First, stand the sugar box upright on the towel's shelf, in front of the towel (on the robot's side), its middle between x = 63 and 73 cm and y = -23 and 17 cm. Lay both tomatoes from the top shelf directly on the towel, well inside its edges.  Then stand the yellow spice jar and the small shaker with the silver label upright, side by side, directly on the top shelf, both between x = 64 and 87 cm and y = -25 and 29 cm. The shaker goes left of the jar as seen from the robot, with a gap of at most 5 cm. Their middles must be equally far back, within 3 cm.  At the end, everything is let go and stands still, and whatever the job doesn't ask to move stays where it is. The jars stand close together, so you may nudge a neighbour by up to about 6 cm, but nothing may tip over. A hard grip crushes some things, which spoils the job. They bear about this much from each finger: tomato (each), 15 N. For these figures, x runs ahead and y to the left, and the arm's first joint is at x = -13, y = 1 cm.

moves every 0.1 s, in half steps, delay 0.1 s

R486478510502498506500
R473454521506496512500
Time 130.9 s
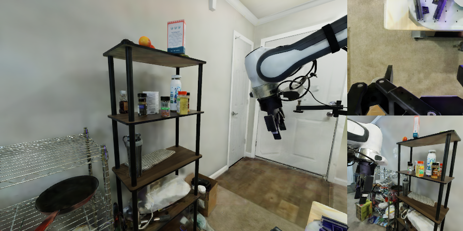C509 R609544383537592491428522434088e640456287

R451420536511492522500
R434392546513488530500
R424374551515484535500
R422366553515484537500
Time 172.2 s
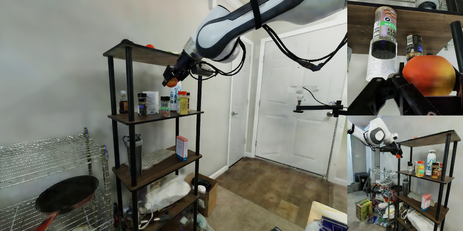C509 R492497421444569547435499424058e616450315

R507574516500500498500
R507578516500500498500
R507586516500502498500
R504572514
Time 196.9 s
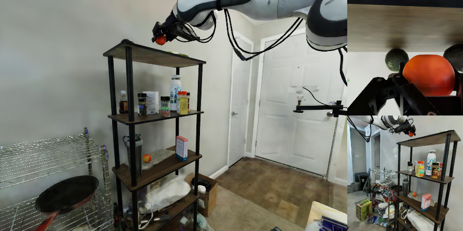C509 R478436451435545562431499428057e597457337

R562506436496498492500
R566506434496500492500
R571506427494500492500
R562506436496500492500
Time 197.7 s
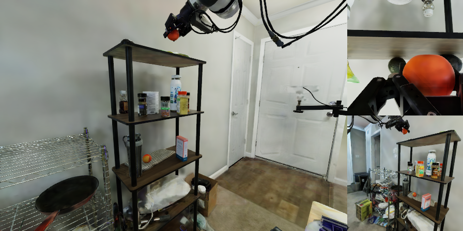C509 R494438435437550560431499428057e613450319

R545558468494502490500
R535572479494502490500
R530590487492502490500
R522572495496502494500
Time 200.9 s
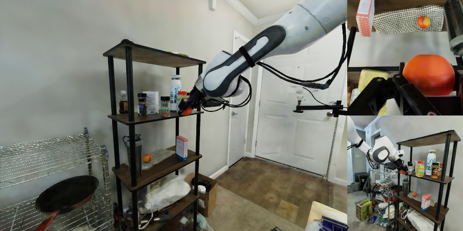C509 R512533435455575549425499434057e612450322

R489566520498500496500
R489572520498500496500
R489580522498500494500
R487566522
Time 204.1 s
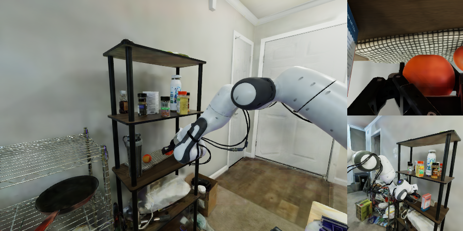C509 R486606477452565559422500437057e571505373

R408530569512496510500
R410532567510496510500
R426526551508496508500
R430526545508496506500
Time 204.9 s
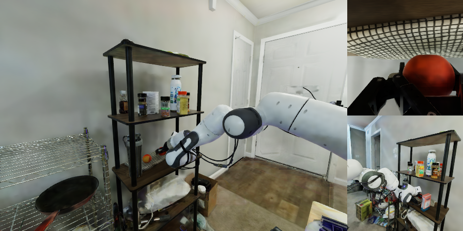C509 R475612491448558563423500437057e568529376

R456528512
R460526507
R462520505
R464518501
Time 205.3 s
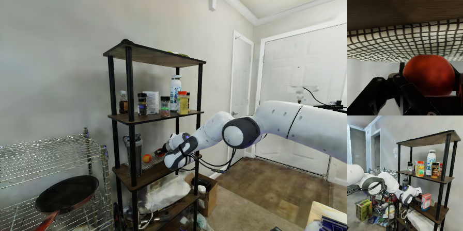C509 R473615493448557564423500437057e568537376

R466518499
R468520497
R470518495
R472512495
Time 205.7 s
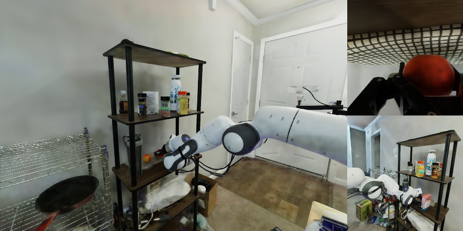C509 R472617494447557564423500436057e569542376

R474508493
R474504493
R476504491
R476504491
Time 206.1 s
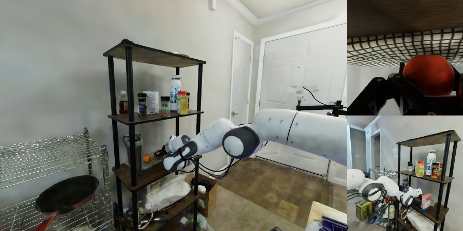C509 R471618494447557563423500436057e569545375

R478500493
R484496499
R490496500
R494496500
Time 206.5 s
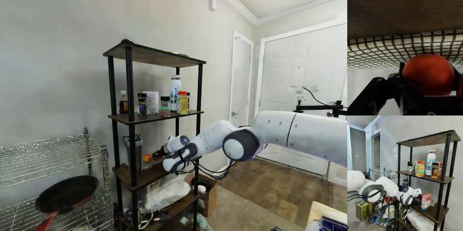C509 R469619493447557563424500435057e569547375

R500496502
R502496502
R502496502
R502496502
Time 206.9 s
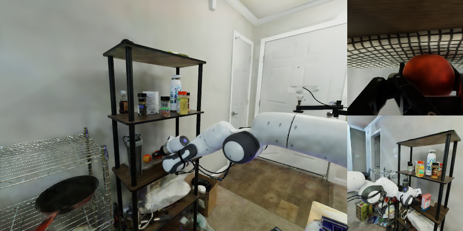C509 R468619493446556563424500435057e569548374

R502496502
R502498502
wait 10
R502498500500500500515
R502498500500500500515
R502498500500500500512
hold
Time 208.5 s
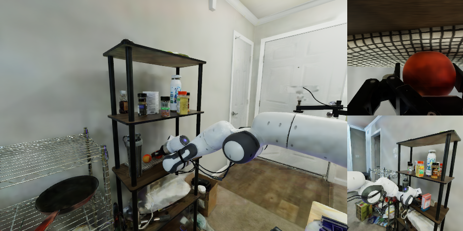C509 R468618493446556563424500435072e569548375

R502506498
R502506496
R502506496
R500504496
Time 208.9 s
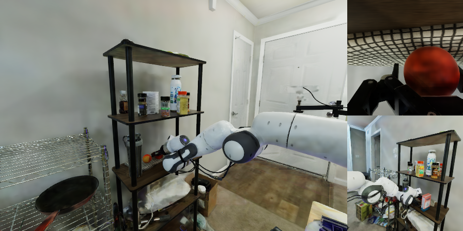C509 R469618493447556563424500435072e569548375

R500502498
hold
hold
R504494494
R508492490
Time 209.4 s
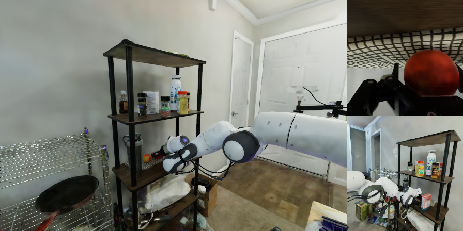C509 R469618493447556563424500435072e569546375

R515486479498500498500
R521482471496500496500
R531476461494500494500
R536472453492500492500
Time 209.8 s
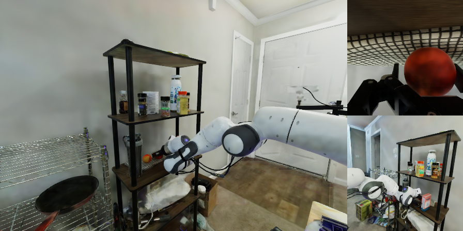C509 R471616491447556563424500436072e568538375

R546468442490500490500
R552466434490500490500
R559462426488500490500
R565458420488498488500
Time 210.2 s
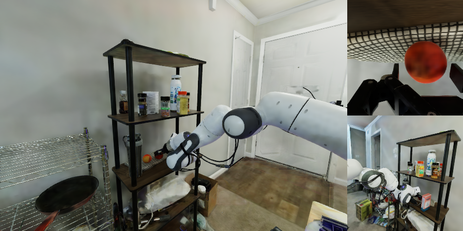C509 R476611485448559562423500436072e568522375

R569454415488500488516
R571450413488500488516
R561458426488500490513
R567448422488500490500
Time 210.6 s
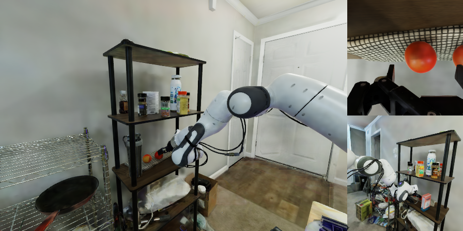C509 R485605475451565558423500436088e571504372

R575440417488500488500
R587424409486500489500
R597410404484502487500
R605398402484502487500
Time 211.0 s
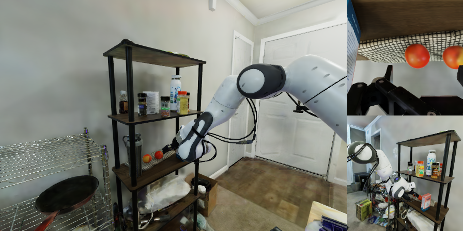C509 R495596464454570555423500436088e576487365

R607392400484502487500
R605382408486502489500
R599374414490502490500
R588362431494504496500
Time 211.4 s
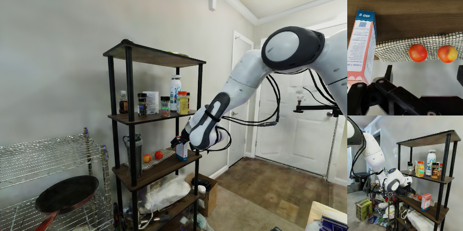C509 R509580452458575552422500437088e588468353

R578354441500504500500
R567346460506504504500
R557342472510504508500
R548338490516504511500
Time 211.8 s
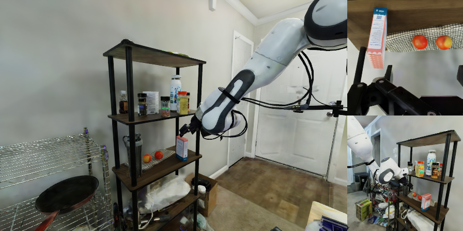C509 R519559445458572555421500439088e601456338

R540336503518504513500
R534334511521506515500
R531332515523506517500
R523330521525504517500
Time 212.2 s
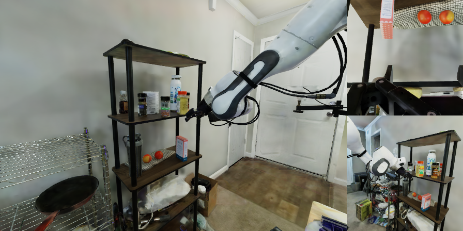C509 R526535444454563563419500441088e612451325

R517328525527504519500
R501342538527504519500
R486358551527502519500
R482404549520502513500
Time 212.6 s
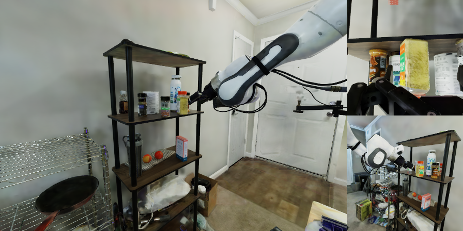C509 R528513446450550571418499443088e618450318

R480440543512502508500
R477466535506500504500
R479476533
R479476533
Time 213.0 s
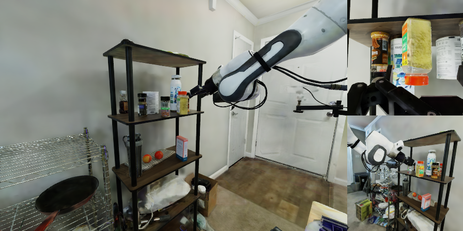C509 R528509447449546573418500443088e618449317

R479476533
R479478531
R483482525
R489488516
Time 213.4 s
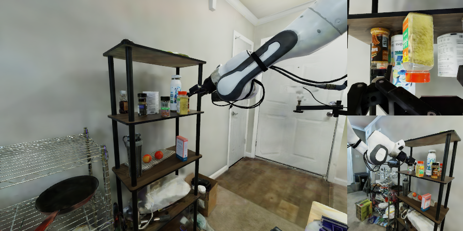C509 R527507451449545574418500443088e617450319

R492494506
R498496498
R500498494
R502498494
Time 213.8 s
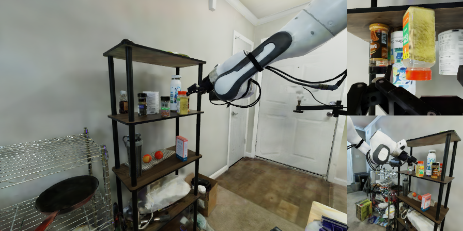C509 R525506452449544574418500443088e616450321

R504498494
R504498494
R504500494
R504500494
R506500494
R506500494
R504500494
R504502496
R504502496
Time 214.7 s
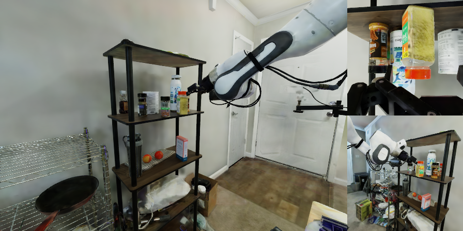C509 R525506452449544574418500443088e616450320

R502502498
hold
hold
hold
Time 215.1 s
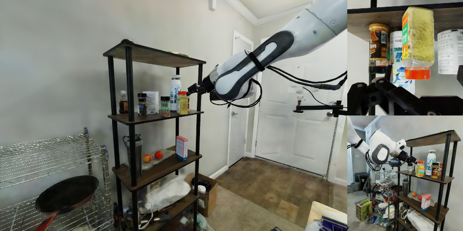C509 R526506451449544574418500443088e616450321

hold
R489518516502500502500
R477534533506500504500
R462548553508500504500
R450560570508500504500
R441552580506500504500
R437540586506500504500
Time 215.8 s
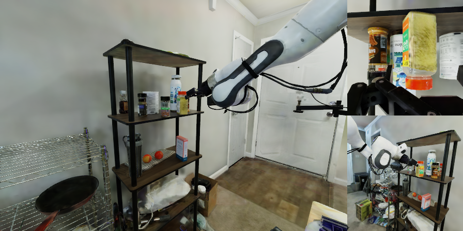C509 R522513456448542575418500443088e611451327

R439522584
R445512580
R452504570
R458502562
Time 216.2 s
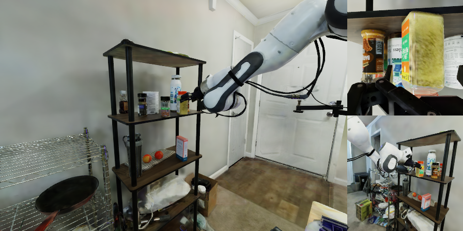C509 R516516465448540575418500443088e604454336

R466504551
R472504543
R479506533
R485506527
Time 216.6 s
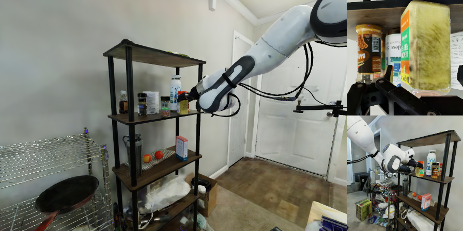C509 R513516469448539576418500443088e601456340

R489506522
R491506518
R491506518
R493506518
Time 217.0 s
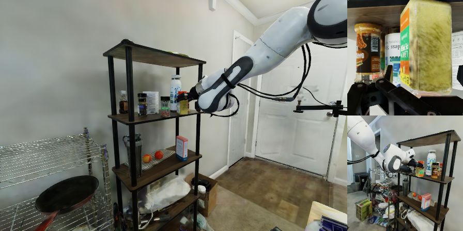C509 R512516470447539576418500443088e600457341

R493506516500500500460
R494504512500500500460
R498502508500500500460
R500500504500500500460
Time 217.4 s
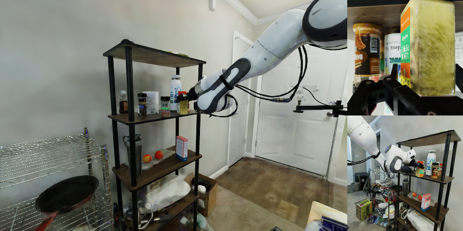C509 R511517472447539576418500443066e599458342

R502498500500500500460
R502498498498500500460
R502498498498500500460
R502498498500500500460
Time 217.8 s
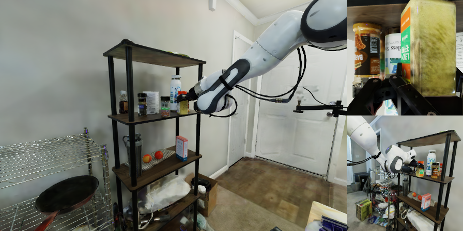C509 R511517472447539576418500443064e599458343

hold
R500498496
R500498496
R500498496
R502490494
R504480492
R506468490
R507456486
R508456488
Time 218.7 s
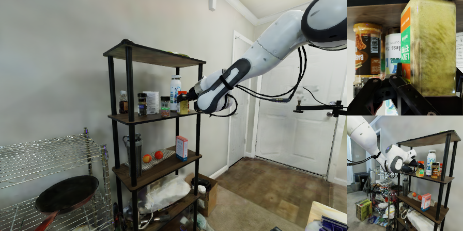C509 R511516472448539575418500443064e600457342

R508462488
R506472490
R506482492
R504486492
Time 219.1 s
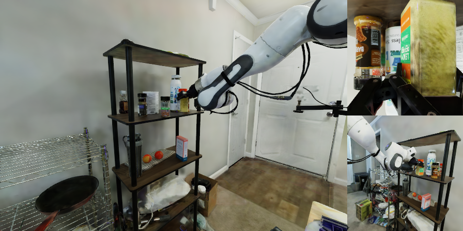C509 R512513471448539576418500443064e601456341

R504486492
R504488494
R504490494
R504496494
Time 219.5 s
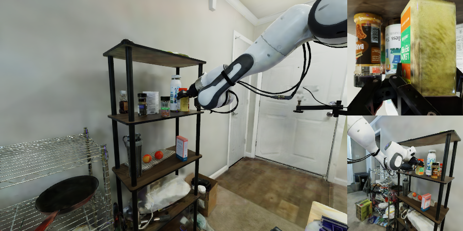C509 R512511471447539576418499443064e601456340

R504500496
hold
hold
hold
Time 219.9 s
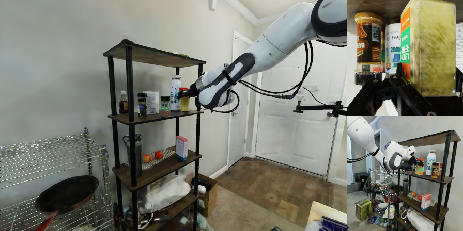C509 R512511470447539576418500443064e602456339

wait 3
R515492477498500498490
R532486455
R548478432
R557472416496500498490
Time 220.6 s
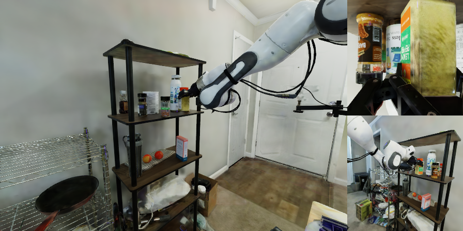C509 R515510467448539576418501443064e605454336

R563468408494502498490
R549476426
R545448426
R546418430496500498490
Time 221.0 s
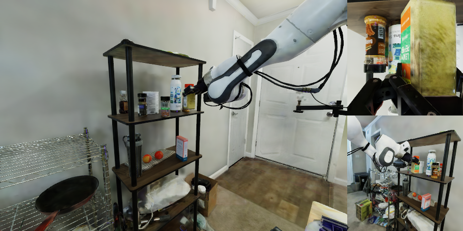C509 R521505456448541575418500443064e613451324

R536382447
R527354463
R513340478
R502336492500500504490
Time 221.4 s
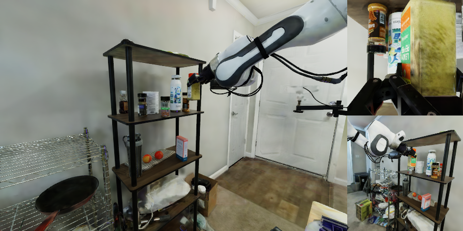C509 R525487449448543574418501442064e621449313

R494338502
R488342510
R484342513
R481340515500498504490
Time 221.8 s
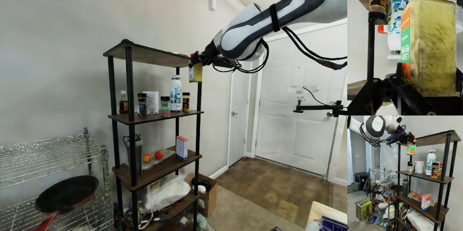C509 R526463446448542574419501442064e624450307

R481338517
R479338519
R473342525
R467348531
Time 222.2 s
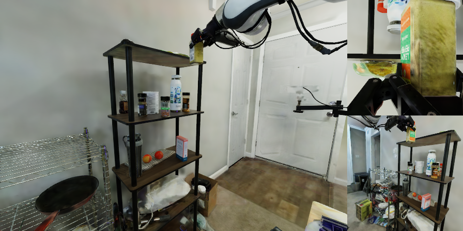C509 R526439444447542574419502441064e624450308

R450372556
R437396578500498506490
R424434601
R414464617
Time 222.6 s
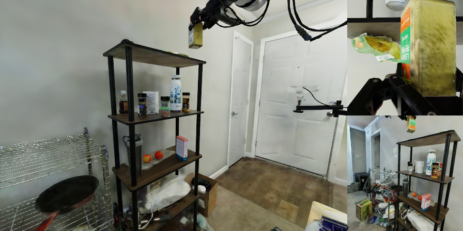C509 R523422447447541574419502441064e619450315

R414484615
R414494615
R416498611
R424496601
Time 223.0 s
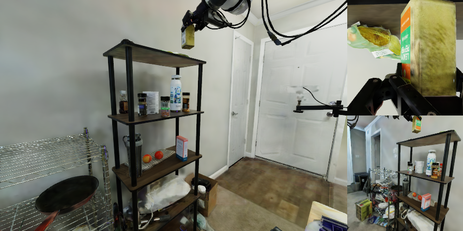C509 R514422460447542574419502441064e609452328

R424498601502500506490
R423498599502500506490
R437498580502500506490
R439500574502500506490
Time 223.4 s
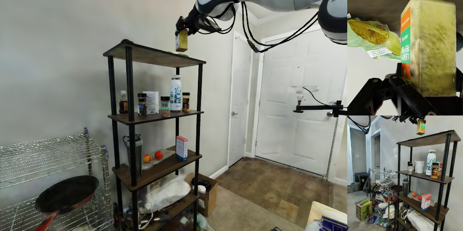C509 R506423471447541574419502441064e601456340

R442500568502500506490
R452500556
R454508550
R458514544
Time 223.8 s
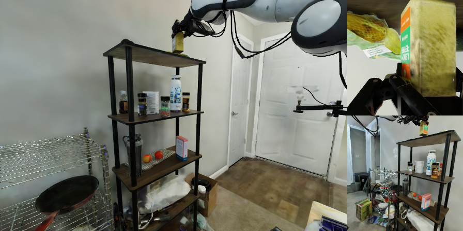C509 R502423477447541574419501441064e596461348

R461520539
R463520535
R467520529
R471522523
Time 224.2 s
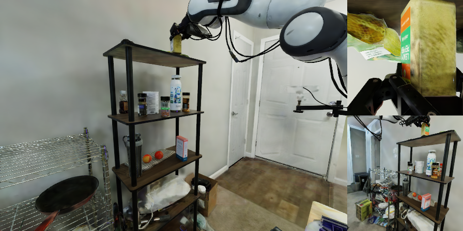C509 R499425481447541574419501441064e593464352

R475522519
R475524517
R477522517
R477518515
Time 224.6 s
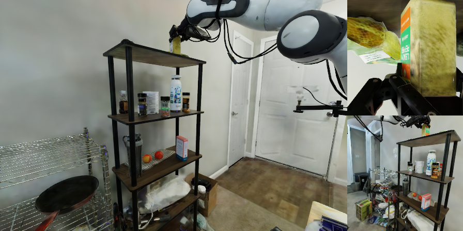C509 R499427481447541574419501441064e592465352

R477516515502500506490
R478512513502500506490
R478512513502500506490
R478510513502500506490
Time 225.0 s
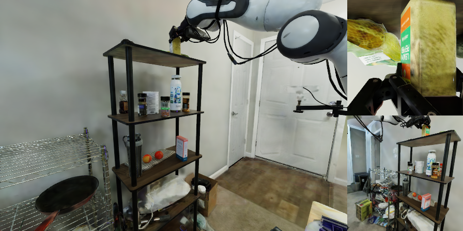C509 R499428482447541574419501441064e592465353

R480512511
R484508507
R492502504
hold
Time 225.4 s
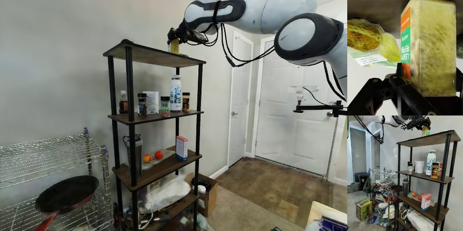C509 R496429483446539574419500441064e591466353

hold
hold
hold
hold
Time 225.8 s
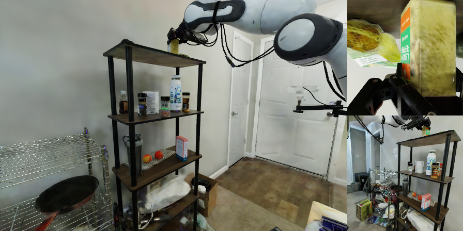C509 R496429483446539574419500441064e591466354

R500500500500500500524
R500500500500500498524
R500500500500500498524
R500504500500500498517
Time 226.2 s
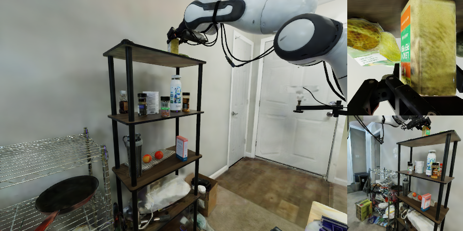C509 R496428483445538575419500441079e591466354

R500510502498500498508
R498512502
R500510502
R500506500
